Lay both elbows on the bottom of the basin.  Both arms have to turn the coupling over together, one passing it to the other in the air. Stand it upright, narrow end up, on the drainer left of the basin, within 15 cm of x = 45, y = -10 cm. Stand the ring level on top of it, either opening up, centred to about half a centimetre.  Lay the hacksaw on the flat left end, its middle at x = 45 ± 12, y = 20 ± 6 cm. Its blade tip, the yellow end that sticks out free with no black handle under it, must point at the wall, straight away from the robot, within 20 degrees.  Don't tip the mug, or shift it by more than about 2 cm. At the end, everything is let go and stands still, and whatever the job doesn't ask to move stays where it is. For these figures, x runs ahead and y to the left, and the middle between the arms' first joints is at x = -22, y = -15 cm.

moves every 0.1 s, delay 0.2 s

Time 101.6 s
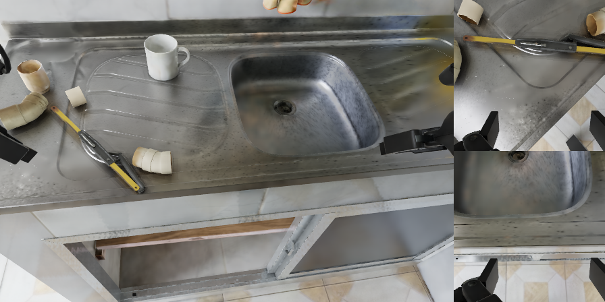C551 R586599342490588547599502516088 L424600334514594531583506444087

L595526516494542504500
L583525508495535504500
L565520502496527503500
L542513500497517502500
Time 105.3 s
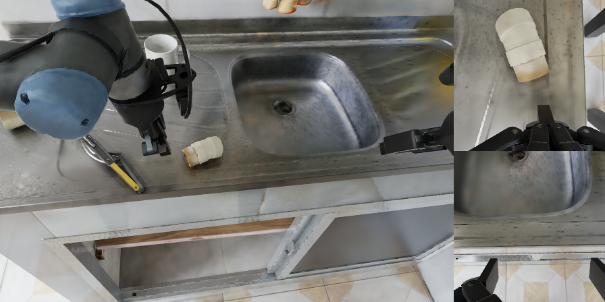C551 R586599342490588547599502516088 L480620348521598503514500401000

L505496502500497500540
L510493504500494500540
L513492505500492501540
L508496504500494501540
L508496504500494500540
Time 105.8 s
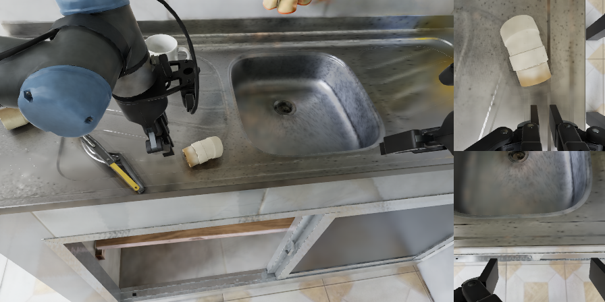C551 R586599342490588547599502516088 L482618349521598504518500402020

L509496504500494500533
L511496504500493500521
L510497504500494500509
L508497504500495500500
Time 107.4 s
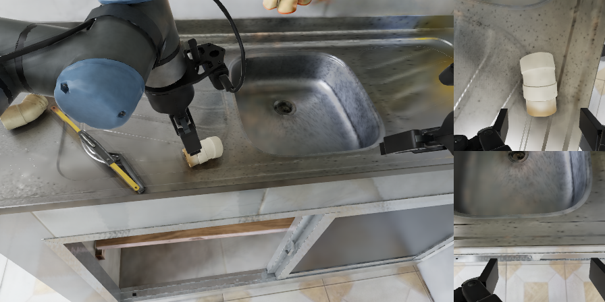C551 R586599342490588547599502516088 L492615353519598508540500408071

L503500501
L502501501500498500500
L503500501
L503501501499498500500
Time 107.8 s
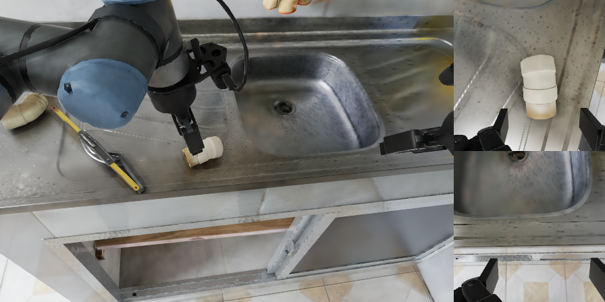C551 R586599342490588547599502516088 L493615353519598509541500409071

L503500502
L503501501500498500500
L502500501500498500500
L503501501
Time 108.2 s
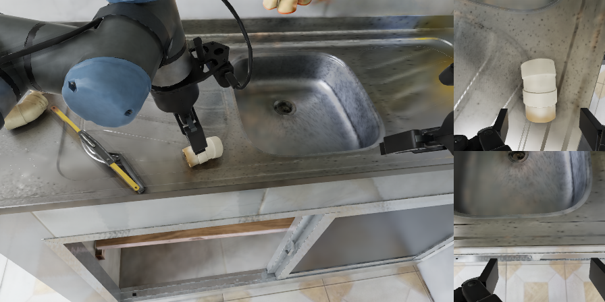C551 R586599342490588547599502516088 L494615354519598508543499410071

L502500501500498500500
L502501501
hold
hold
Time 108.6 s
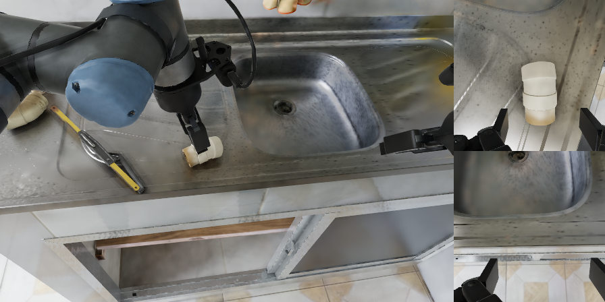C551 R586599342490588547599502516088 L494615354519598509545500411071

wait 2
L502505501
L503510501
L503515501
L503515501
L503515501
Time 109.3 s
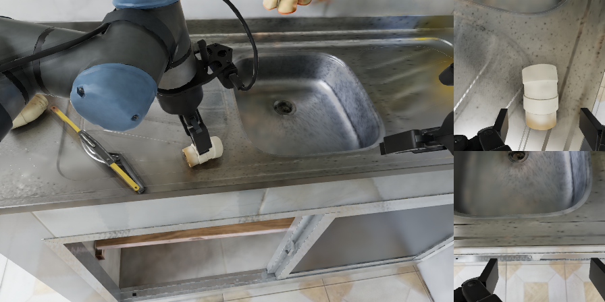C551 R586599342490588547599502516088 L495616355519598509546500411071

L503515501
L502516501
L503516501
L503516501
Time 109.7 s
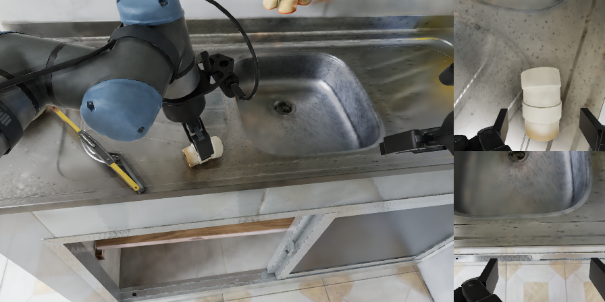C551 R586599342490588547599502516088 L496621355519598509546500411071

L503515501
L502513501
L502511501
L501508500500500501460
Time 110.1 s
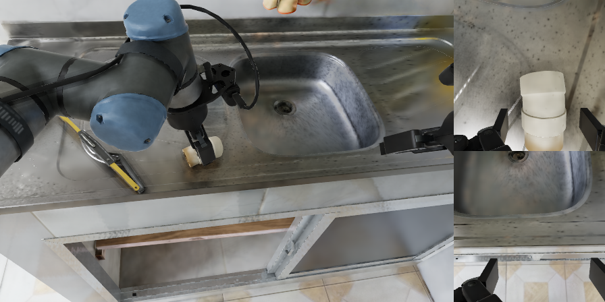C551 R586599342490588547599502516088 L497627356519598509546500411071

L501505500500500501460
L500503500500500500460
L500502500499500500460
L500501500499500500460
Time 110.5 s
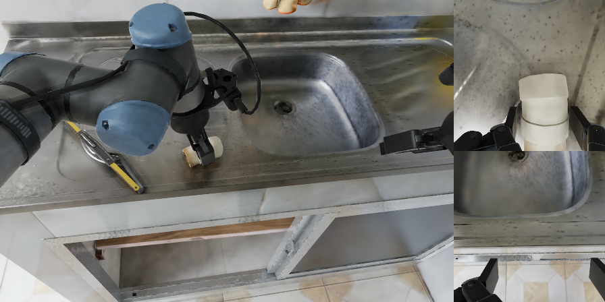C551 R586599342490588547599502516088 L498630356518598510546501411051

L499501499499500500460
L499497499500500500460
L499493499
L500476500
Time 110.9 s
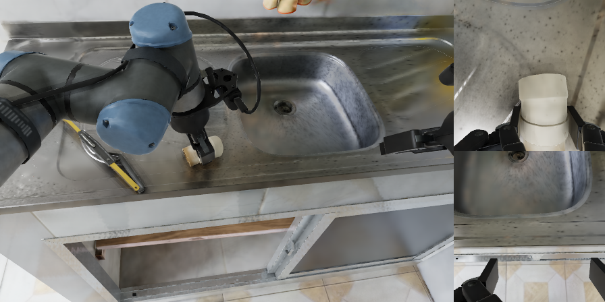C551 R586599342490588547599502516088 L498630356518598509546500411047

L500460500
L518452508499493498490
L535455514498486496490
L549458520497481494490
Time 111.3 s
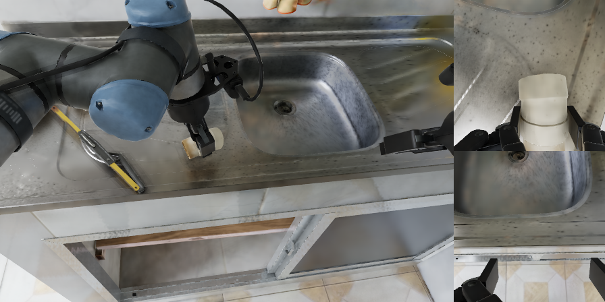C551 R586599342490588547599502516088 L498621356518598509546500411047

L548459519496482494490
L531474512497489496490
L514489505499495498490
hold
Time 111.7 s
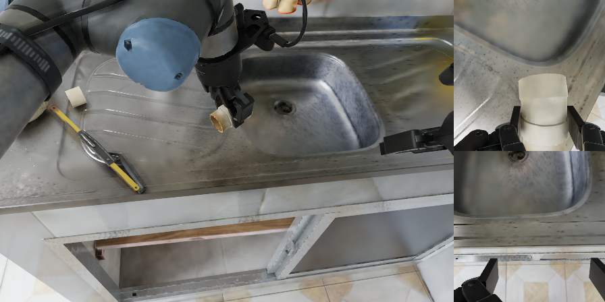C551 R586599342490588547599502516088 L511607362522597510562494421047

hold
hold
hold
L510507507500499500490
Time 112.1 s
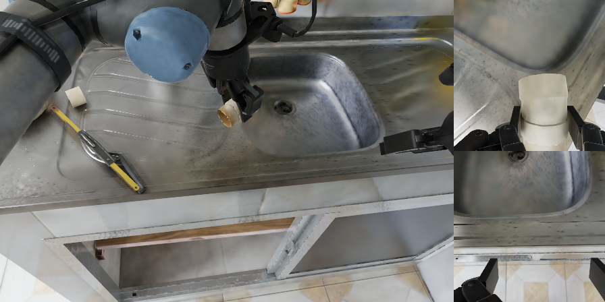C551 R586599342490588547599502516088 L515604364523597510565492424047

L537529525499495499490
L574560546499490497490
L603589554498486496490
L573566534498491497490
L573571525498491497490
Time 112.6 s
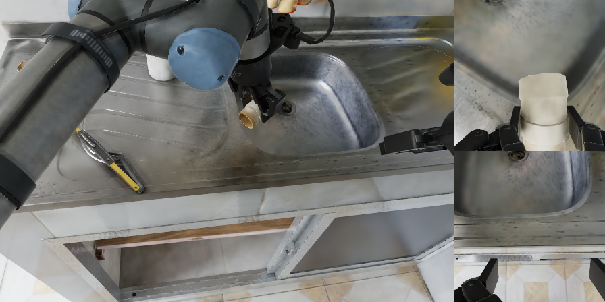C551 R586599342490588547599502516088 L531617375525596511570490430047

L569569517498491497490
L573573516498491497490
L534537505498496499490
L508510501
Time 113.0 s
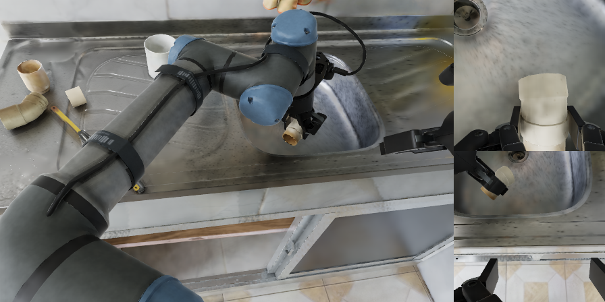C551 R586599342490588547599502516088 L559644385527595512578486439047

hold
hold
hold
L500505501
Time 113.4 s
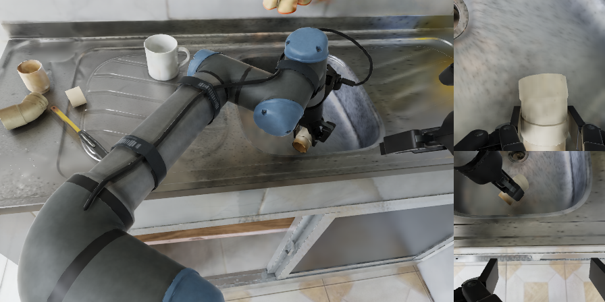C551 R586599342490588547599502516088 L564650386527595512579485441047

L501508501501499500490
L501511501
L500512500
L500509500
L500509500
L500507500500500500524
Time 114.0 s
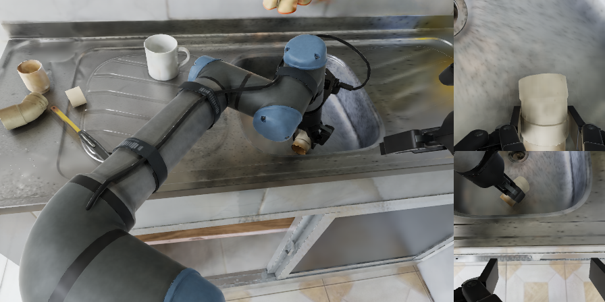C551 R586599342490588547599502516088 L564653387527595513580485442047

L500506500500500500524
L500503500500500500524
L500501500500500500518
L499489499499500500506
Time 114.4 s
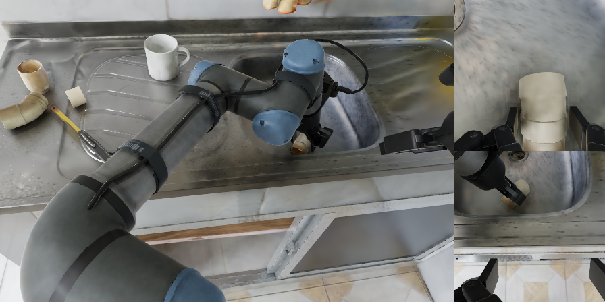C551 R586599342490588547599502516088 L564655387528595513580485442059

L499477499
L498455498
L496442496
L492433490
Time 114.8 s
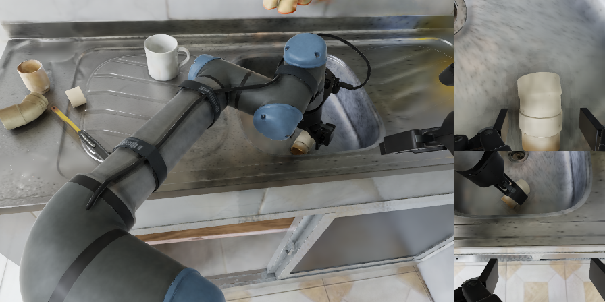C551 R586599342490588547599502516088 L564650386527595512580485442071

L489434486
L486440483
L485446483
L490468488
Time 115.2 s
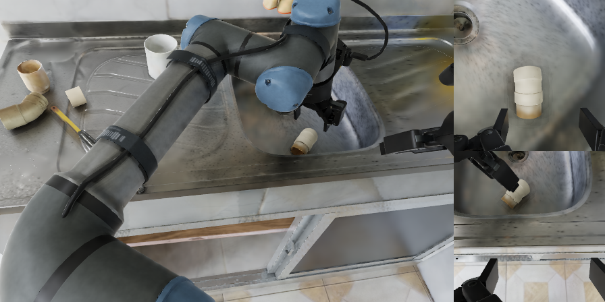C551 R586599342490588547599502516088 L561628383527595512580485442071

L496484495
hold
hold
hold
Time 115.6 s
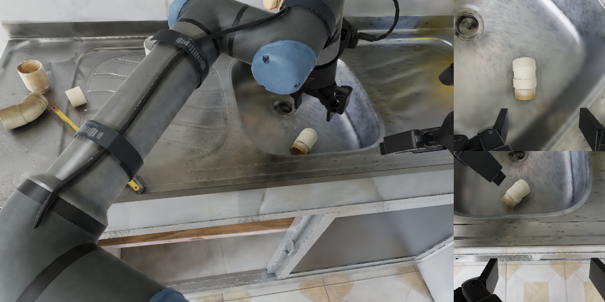C551 R586599342490588547599502516088 L559617379528595513580485442071

hold
L491500504
L467498517501500501500
L431496533502499502500
L394492545503499503500
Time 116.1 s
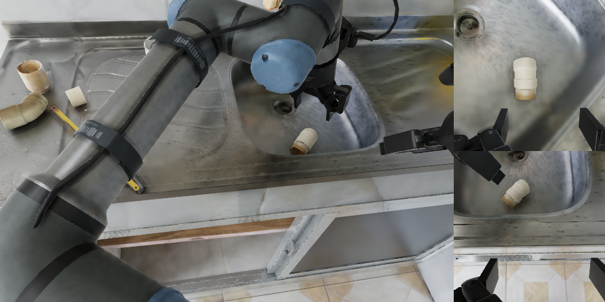C551 R586599342490588547599502516088 L558617379528595513580485442071

L363492548503498504500
L404494531502499503500
L391494525502499503500
L369495518501499504500
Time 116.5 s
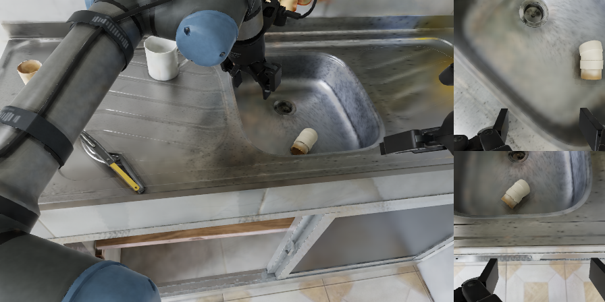C551 R586599342490588547599502516088 L519616393523596515581489443071

L382496515501499504500
L382496503501499504500
L370498492501499504500
L383498492501499503500
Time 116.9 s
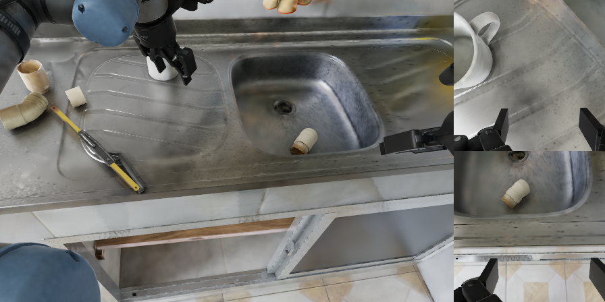C551 R586599342490588547599502516088 L479614398519597517582494443071

L394498483501499503500
L394500473500499503500
L366502459500498503500
L393502458500499503500
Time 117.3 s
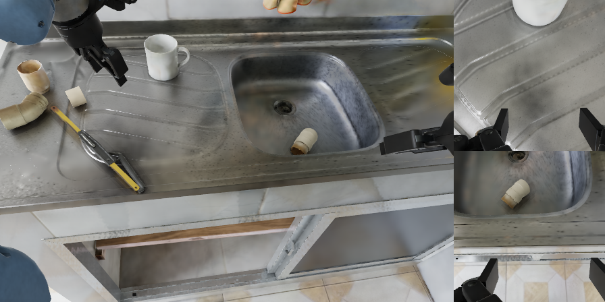C551 R586599342490588547599502516088 L438614392515597517583497444071

L422503464
L453502476
L479500489
L496499497
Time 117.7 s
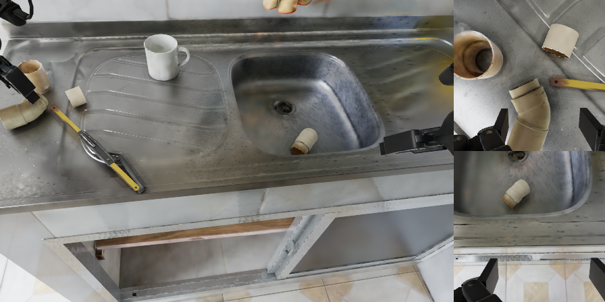C551 R586599342490588547599502516088 L401615377512598517584500445071

hold
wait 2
L501504501500498500500
L502509502
L502513503500497500500
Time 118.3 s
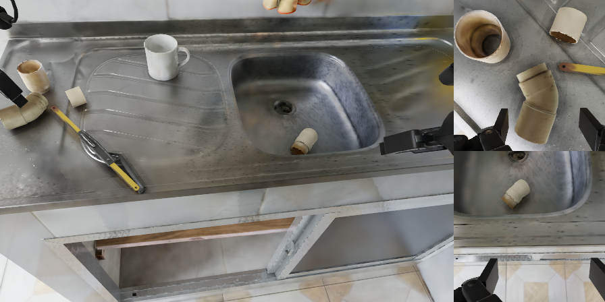C551 R586599342490588547599502516088 L398615375512598517584500445071

L502514503
L501515503
L502515503
L501515502
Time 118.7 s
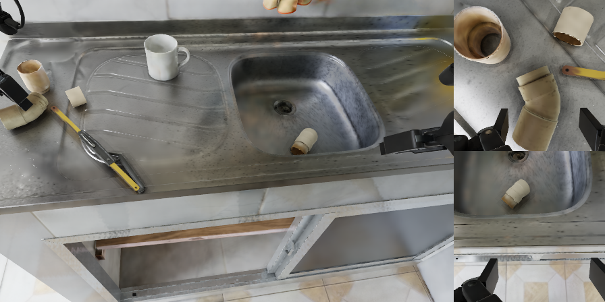C551 R586599342490588547599502516088 L399619376511598518585500448071

L502515502
L501515502
L502514503
L501513503
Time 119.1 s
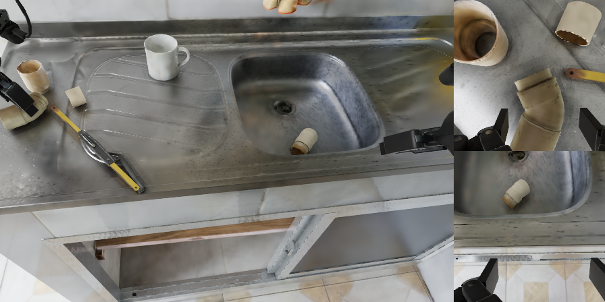C551 R586599342490588547599502516088 L400624377511598518585500448071

L501511502
L500508501500500500460
L501505501500500500460
L500503501500500500460
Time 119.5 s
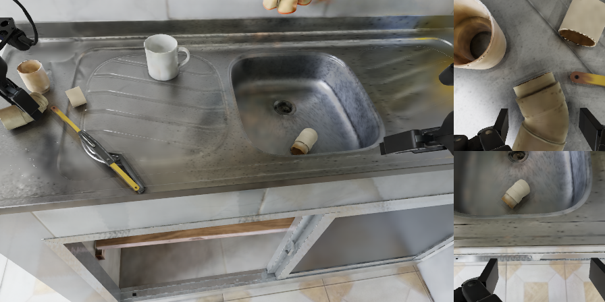C551 R586599342490588547599502516088 L400628378511598518585500448070

L500502500500500500460
L500502500500500500460
L500502500500500500460
L500498500499500500460
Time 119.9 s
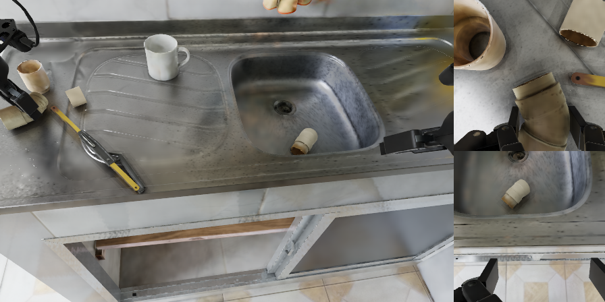C551 R586599342490588547599502516088 L400629378511598518585500448050

L500494500
L500477500
L500463500
L519454502501507500490
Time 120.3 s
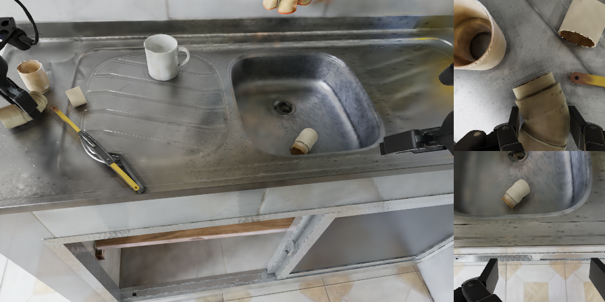C551 R586599342490588547599502516088 L400627378511598517585499448050

L538456504501514500490
L534472503501513499490
L514488502500505500490
hold
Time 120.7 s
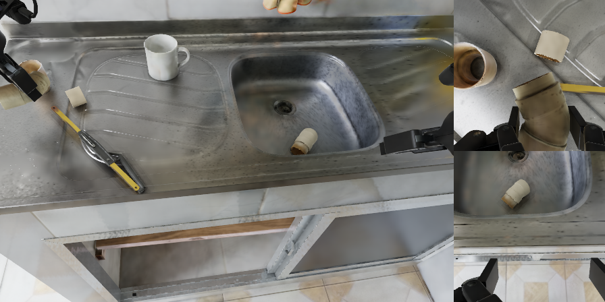C551 R586599342490588547599502516088 L406614379513598517581500442050

hold
hold
hold
L508500505500501500490
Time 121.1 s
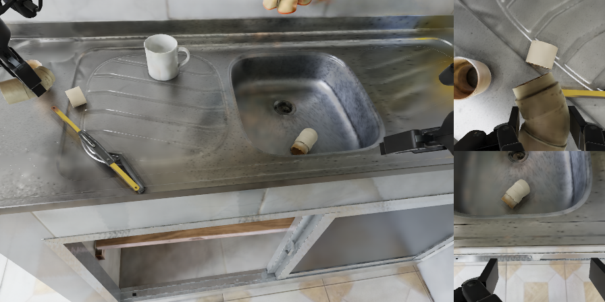C551 R586599342490588547599502516088 L409611379513598517579500438050

L531500516500504500490
L565500530500509499490
L602502540500513499490
L633505541500515499490
L659509534500517499490
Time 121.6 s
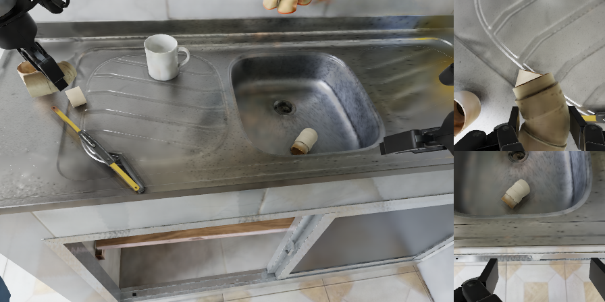C551 R586599342490588547599502516088 L419611385514598516576500435050

L608507518500511499490
L616509507500512499490
L630512496500513499490
L617510495500512499490
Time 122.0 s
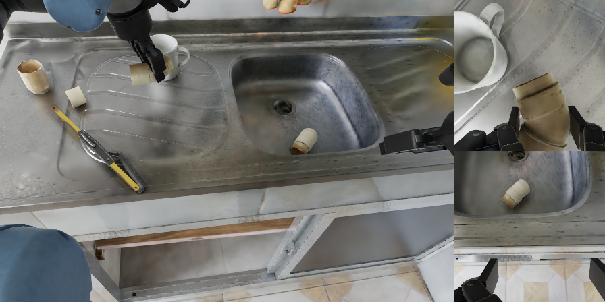C551 R586599342490588547599502516088 L468613399519597513561499421050

L608513485499510500490
L603513477499509500490
L622516469500512499490
L576512476500507499490
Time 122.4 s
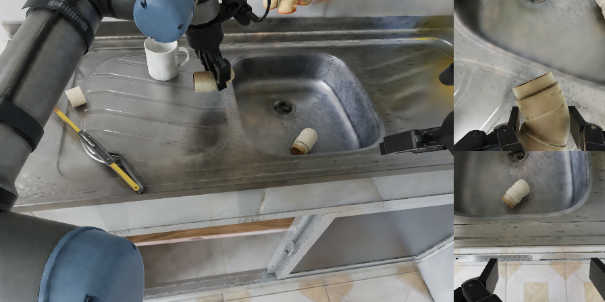C551 R586599342490588547599502516088 L504617399521597510551498414050

L534505489500503499490
L509500498
hold
hold
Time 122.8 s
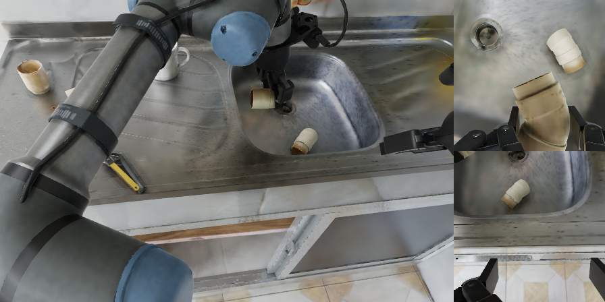C551 R586599342490588547599502516088 L538621392523597508542498409050

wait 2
L504523508
L513566520
L517584524
L512557514
